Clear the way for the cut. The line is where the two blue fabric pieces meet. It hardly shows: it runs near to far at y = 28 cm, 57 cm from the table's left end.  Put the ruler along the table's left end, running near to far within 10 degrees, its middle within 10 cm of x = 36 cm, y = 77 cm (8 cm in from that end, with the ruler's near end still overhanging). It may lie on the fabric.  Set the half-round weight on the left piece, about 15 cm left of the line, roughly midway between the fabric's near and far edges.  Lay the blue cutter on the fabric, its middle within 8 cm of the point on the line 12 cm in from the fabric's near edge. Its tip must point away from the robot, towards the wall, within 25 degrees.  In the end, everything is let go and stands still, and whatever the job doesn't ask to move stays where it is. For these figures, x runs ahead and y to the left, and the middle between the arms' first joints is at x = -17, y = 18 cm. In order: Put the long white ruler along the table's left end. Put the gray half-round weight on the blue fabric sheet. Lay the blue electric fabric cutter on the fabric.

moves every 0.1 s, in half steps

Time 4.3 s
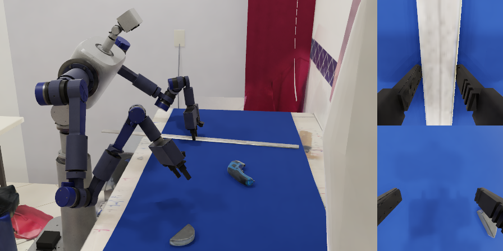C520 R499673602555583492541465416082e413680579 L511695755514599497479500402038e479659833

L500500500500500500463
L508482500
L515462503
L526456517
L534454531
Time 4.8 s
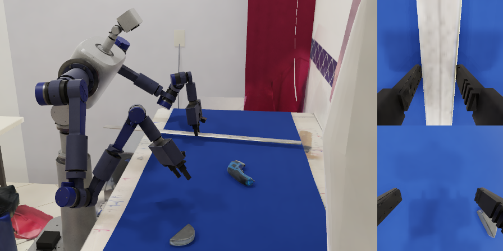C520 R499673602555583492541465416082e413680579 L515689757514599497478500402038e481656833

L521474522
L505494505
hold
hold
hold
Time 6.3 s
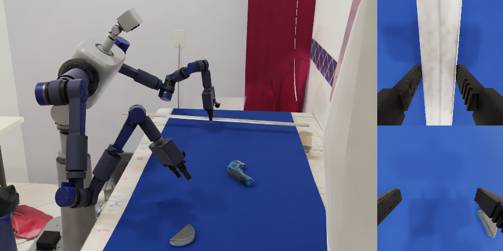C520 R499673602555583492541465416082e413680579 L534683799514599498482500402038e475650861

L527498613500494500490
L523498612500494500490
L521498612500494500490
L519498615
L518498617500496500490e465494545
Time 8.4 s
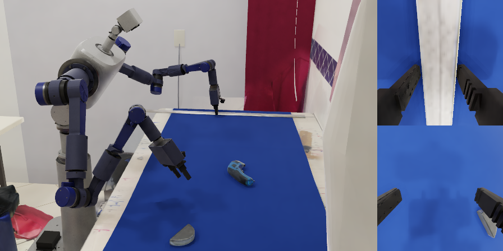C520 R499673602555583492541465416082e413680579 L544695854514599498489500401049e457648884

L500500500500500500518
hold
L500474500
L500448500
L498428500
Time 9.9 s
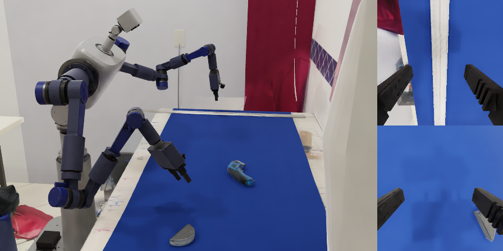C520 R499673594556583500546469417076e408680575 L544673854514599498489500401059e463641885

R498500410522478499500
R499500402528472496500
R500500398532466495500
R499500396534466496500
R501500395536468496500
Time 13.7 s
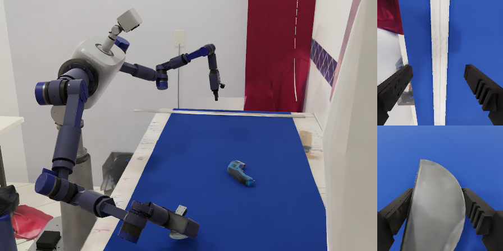C520 R502687545540565565585501447049e409661553 L544673854514599498489500401059e463641885

R504462509
R502490502
hold
hold
hold
R506478519
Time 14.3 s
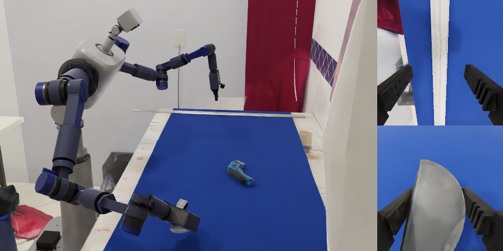C520 R502683546540565565585501447049e410661553 L544673854514599498489500401059e463641885

R515458540
R528464572
R538478598
R542490614
R545498619500498498490
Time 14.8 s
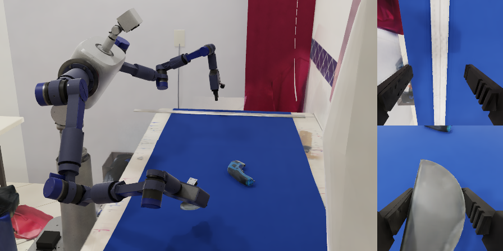C520 R511676569540565565585501447049e414667560 L544673854514599498489500401059e463641885

R545502621
R546500623
R544498625500498500490
R542500622
R542498622
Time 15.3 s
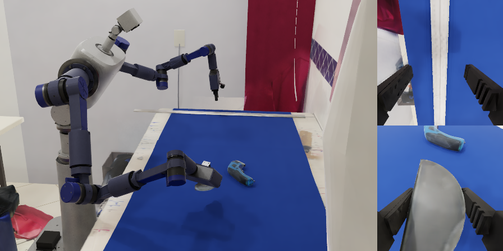C520 R523676602539565565585501448049e422673574 L544673854514599498489500401059e463641885

R540498626
R537498627502496500490
R535498629
R535498629
R533498630
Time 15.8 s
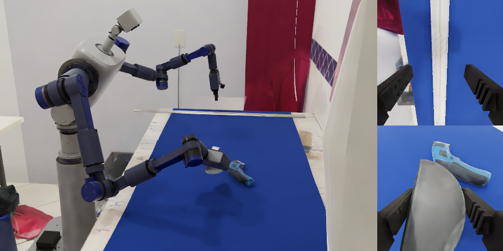C520 R532677636538565566586501449049e432677590 L544673854514599498489500401059e463641885

R529498629
R526498627
R525498630500498498490
R525496630
R522498628
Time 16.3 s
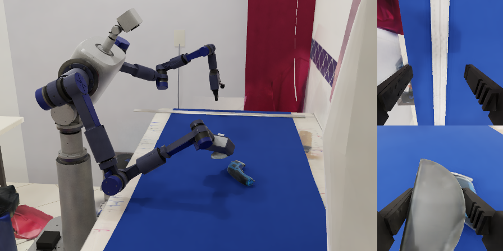C520 R539677670539565565586500449049e440677609 L544673854514599498489500401059e463641885

R521498631500498500490
R521496633
R519496633
R517498629502498500490
R515498632
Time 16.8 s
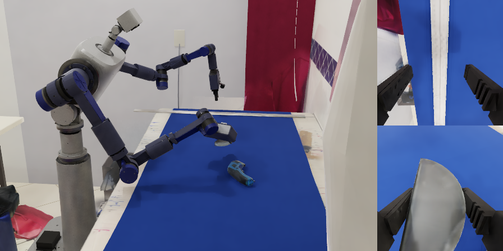C520 R545677705538565566587500450049e446672630 L544673854514599498489500401059e463641885

R517496633
R517496633500498500490
R517496633
R517496633
R515496632
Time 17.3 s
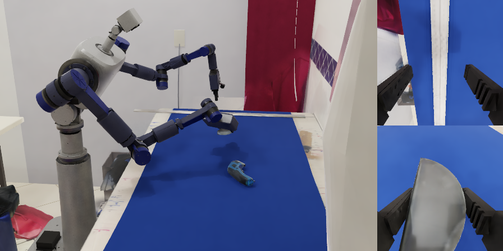C520 R550677739537565566587500451049e451662651 L544673854514599498489500401059e463641885

R515496630
R515502622500498498490
R514508610
R511524586
R507532570
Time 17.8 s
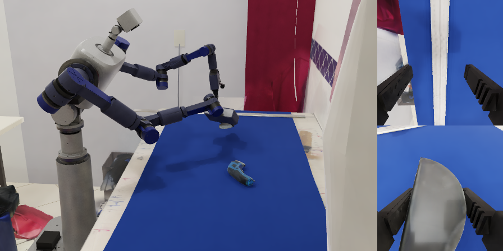C520 R553681767537565566587499452049e455647668 L544673854514599498489500401059e463641885

R504538536
R502538516e510488498
R501538504e508496490
R500534500
R500526500
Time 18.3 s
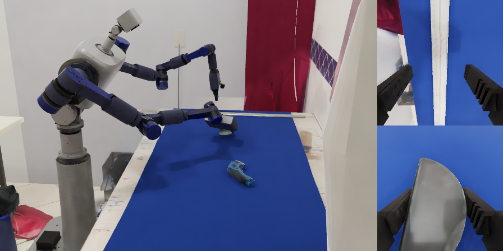C520 R553691770537565566588499452049e456644669 L544673854514599498489500401059e463641885

R500520500
R500514502
R500510502
R500504500
Re506496492
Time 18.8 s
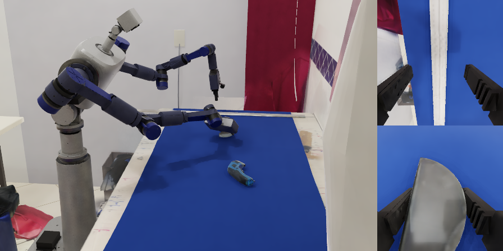C520 R554693770537565566587499452049e456644669 L544673854514599498489500401059e463641885

Re507496494
hold
hold
hold
R500502500500498500526
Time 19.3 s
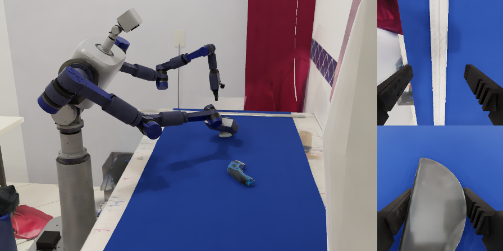C520 R554693770537565567588499452051e457644668 L544673854514599498489500401059e463641885

R500502500500498500526
R500500500500500502521
hold
hold
hold
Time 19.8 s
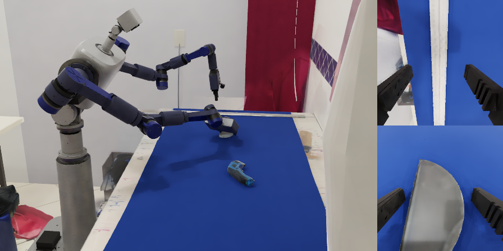C520 R554693770537565567588499452074e457644668 L544673854514599498489500401059e463641885

R496474493500500500492
R493448485500500500492
R492428463498496498500
R488422439492490500500
R496442407485484499500
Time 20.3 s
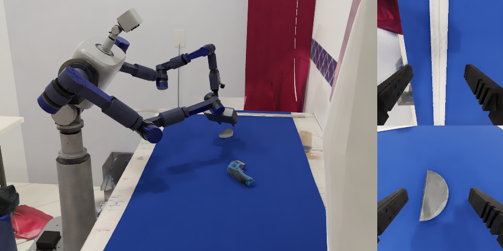C520 R551677761533567566590498457067e459647660 L544673854514599498489500401059e463641885

R501462383484480500500
R505482374482476500500
R506494372478472501500
R508496371475472499500
R508494371475472499500
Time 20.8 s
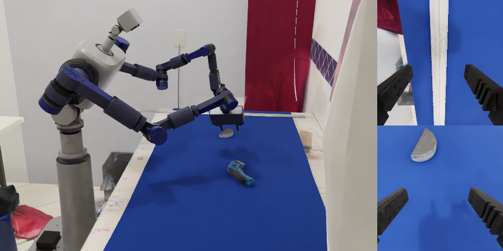C520 R552674728518580557598490482067e468643643 L544673854514599498489500401059e463641885

R507494374476470501500
R507496374474468502500
R509494375473470500500
R507492374473470500500
R506492372476470501500
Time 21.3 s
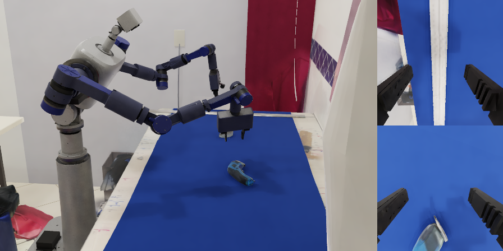C520 R553673694503592539598490515067e476631629 L544673854514599498489500401059e463641885

R507492374476470501500
R507494374475472499500
R507494374478474501500
R506496382482478500500
R506502390484482500500
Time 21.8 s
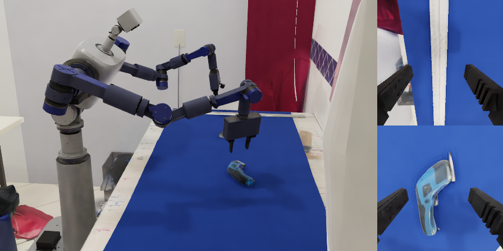C520 R555672661495598519591496541067e479621617 L544673854514599498489500401059e463641885

R504512407488486501500
R503518421492490500500
R501526442494494501500e496514482
R501532459496496501500e494518491
R500520484
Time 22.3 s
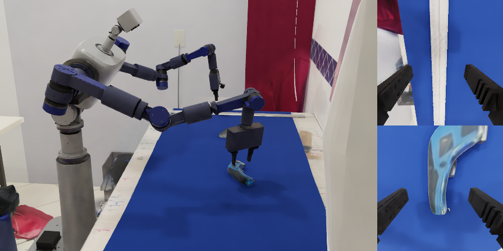C520 R555678644494599511588500548067e478622611 L544673854514599498489500401059e463641885

R499504496
hold
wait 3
R499524496
R498550492
R497560497
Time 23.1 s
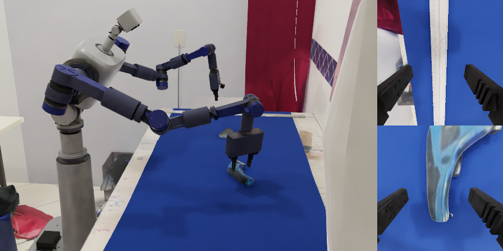C520 R555684644494599512587499549067e477625611 L544673854514599498489500401059e463641885

R498560500
R498546502
R498534500
R500522500
R500512500
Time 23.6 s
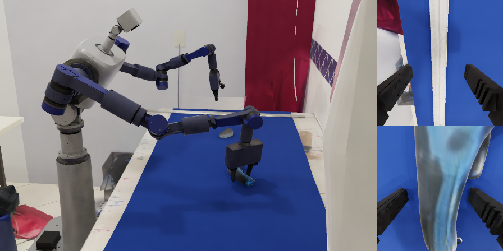C520 R555694643494599512588500548067e476629611 L544673854514599498489500401059e463641885

R500506500
R500502500
hold
hold
R500500502500500500460
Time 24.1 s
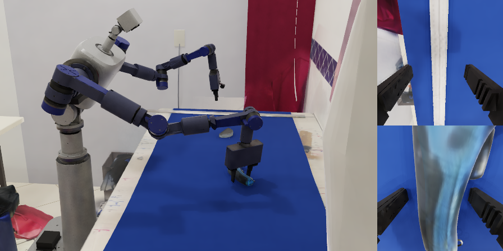C520 R555695643494599512588500548061e476629611 L544673854514599498489500401059e463641885

R500500502500500500460
R500500500500500500460
R500500500500500500463
R500500500500500500468
R500500500500500500468
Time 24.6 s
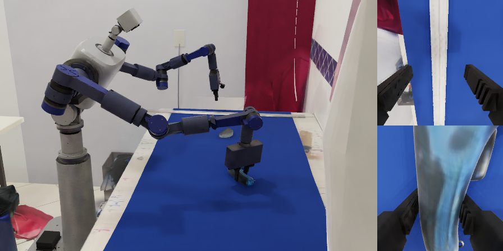C520 R555695643494599512587500549033e476629611 L544673854514599498489500401059e463641885

R500500500500500500468
R498478502
R497458503
R486454520500504500490
R477456534500510500490
R484478522
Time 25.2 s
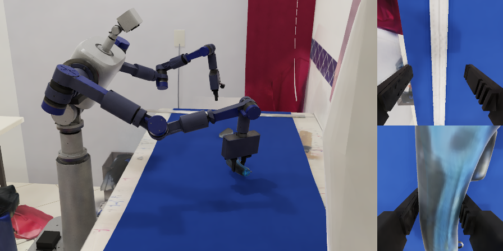C520 R552686648494599511589500545033e475630610 L544673854514599498489500401059e463641885

R495498505
hold
hold
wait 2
R484492522500508500490
R469486546500518500490
